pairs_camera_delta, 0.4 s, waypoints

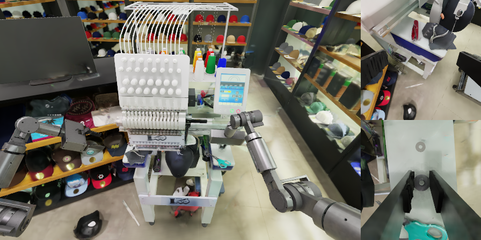R 238 150 981, 3 49 87, 100 7 -7, 20. L -413 107 879, 64 30 70, 48 56 -68, 95. Base. Camera 766, 1 -78 -63

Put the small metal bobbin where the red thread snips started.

R: position x=+0 y=+7 z=+7 rotation rx=+0.5 ry=+0.2 rz=+0.2 grip=-20 | L: position x=+0 y=+0 z=+0 rotation rx=+0.1 ry=+0.0 rz=+0.0 grip=+1
